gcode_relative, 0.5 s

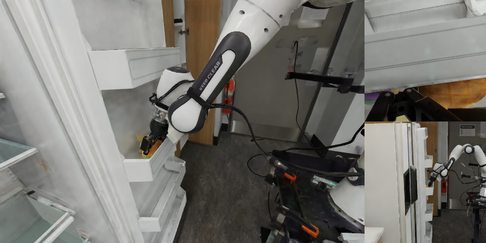R 694 48 40, 39 1 -92, 8 100 5, 83. Camera 374 457 413, 36 -82 -45, -92 -38 -4

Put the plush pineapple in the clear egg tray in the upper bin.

G91 G1 X12.8 Y-3.8 Z45.4 A0.9 B-15.2 C-0.9 S41.9
